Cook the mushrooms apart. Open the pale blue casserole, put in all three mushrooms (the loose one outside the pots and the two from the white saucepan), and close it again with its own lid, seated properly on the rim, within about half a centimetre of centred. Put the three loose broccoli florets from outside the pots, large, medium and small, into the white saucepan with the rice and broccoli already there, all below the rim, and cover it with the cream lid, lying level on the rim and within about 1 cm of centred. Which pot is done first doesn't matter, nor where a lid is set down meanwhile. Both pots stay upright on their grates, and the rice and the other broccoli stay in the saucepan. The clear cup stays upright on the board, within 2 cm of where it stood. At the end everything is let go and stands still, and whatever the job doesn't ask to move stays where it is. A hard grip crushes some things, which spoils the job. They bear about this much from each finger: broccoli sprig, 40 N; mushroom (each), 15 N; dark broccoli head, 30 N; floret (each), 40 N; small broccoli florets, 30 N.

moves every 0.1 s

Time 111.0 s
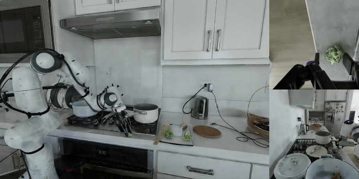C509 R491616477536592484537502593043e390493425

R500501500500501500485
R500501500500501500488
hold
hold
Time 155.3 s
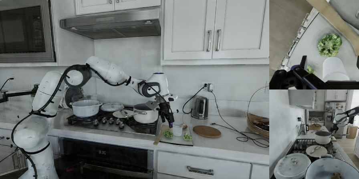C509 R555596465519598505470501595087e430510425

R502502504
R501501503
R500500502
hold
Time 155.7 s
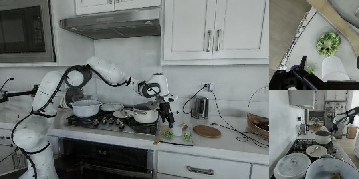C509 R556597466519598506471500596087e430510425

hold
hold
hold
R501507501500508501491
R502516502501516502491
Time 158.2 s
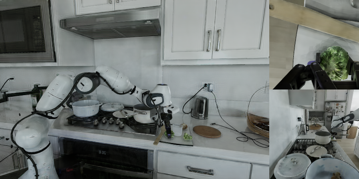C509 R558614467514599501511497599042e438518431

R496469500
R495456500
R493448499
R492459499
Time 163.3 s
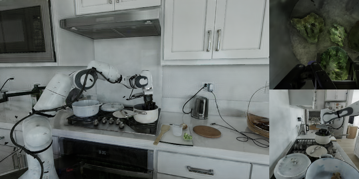C509 R531596512508599493571500571041e427517448

R504510494497503498490
R504509494497503498490
R505510494497503497490
R505510495497502497490
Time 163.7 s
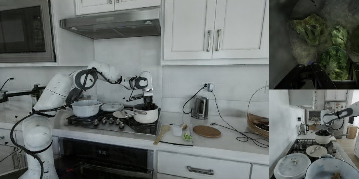C509 R531598512508599493571500571041e427517448

R505508494497502497490
R505505494496502498490
R505502494496502498490
R506501495496502498490
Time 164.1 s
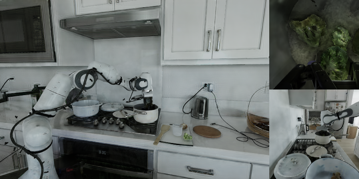C509 R531600512508599493571500571041e427517448

R506501495496502498490
R506501495496502498490
R505501496497502498490
R503500498
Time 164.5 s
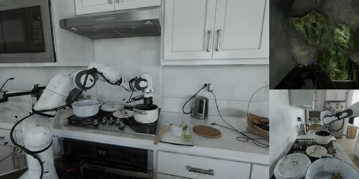C509 R532600510509599490572500570041e427517448

R502499500
R502499501
R501499501
hold
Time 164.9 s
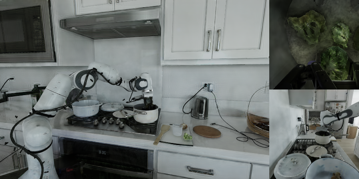C509 R532600510510599490572500569041e427517448

hold
R500499499500500501515
R499499499500500501515
R499500499500500501515
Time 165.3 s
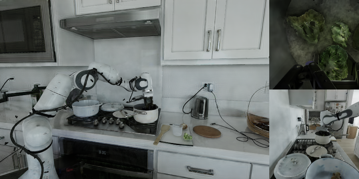C509 R532600510510599489572500569052e428517448

R499500500500500501508
hold
hold
hold
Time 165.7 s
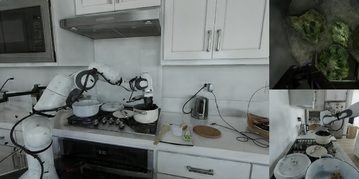C509 R532600510510599489572501569056e428517448

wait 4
R499481500
R499463500
R498446500
R498437500
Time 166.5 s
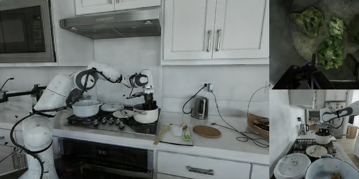C509 R533591510509599488573501568056e428517448

R496434499
R496434499
R496454500
R498474501
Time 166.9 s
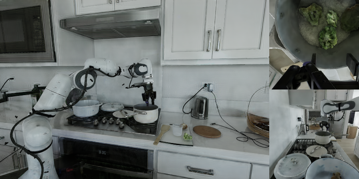C509 R532573510510599488573501568056e427517448

R498492502
R499500502
R499502502
R499502502
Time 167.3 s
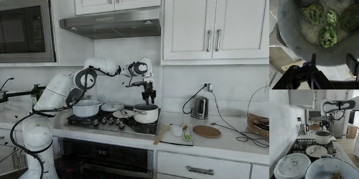C509 R532572510510599489573501569056e427517448

R500501502
hold
hold
hold
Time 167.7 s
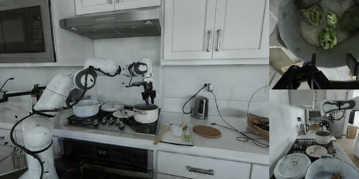C509 R531572510509599489572501569056e427517448

hold
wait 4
R512500490500500497532
R523500480501501495532
R532500472501501492529
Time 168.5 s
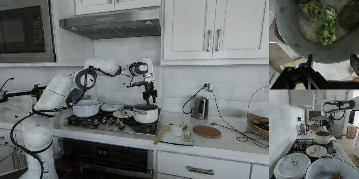C509 R535571508511599490573499569073e428517447

R537503467501501491519
R536505465500501491509
R533506465499500491500
R531508465499500492500
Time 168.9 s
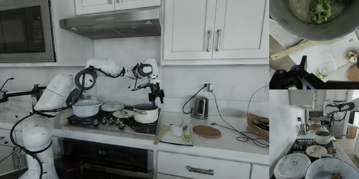C509 R547572498519598491573492567087e430517445

R530510465498500493500
R529511465498500494500
R529515466498499495500
R530519466498499496500
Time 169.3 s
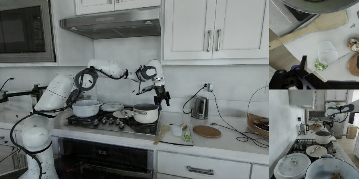C509 R557575488523597491574489567087e433518442

R530521468498499497500
R531523469499499497500
R532523470499499497500
R532521472
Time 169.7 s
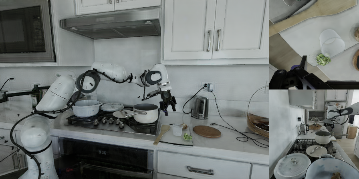C509 R564581479524597490573489567087e436520440

R533521473
R534520474
R533519477501499497500
R526514484501499497500
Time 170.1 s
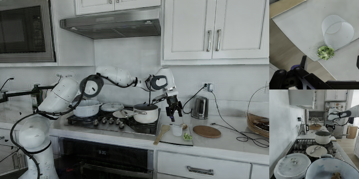C509 R573589468524596489573489567087e442526438

R523512488501499497500
R520509491
R518507491
R517506492
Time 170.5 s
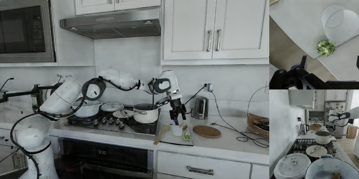C509 R578592465525596489573489567087e445530437

R516506492
R514505494
R512505495
R511504496
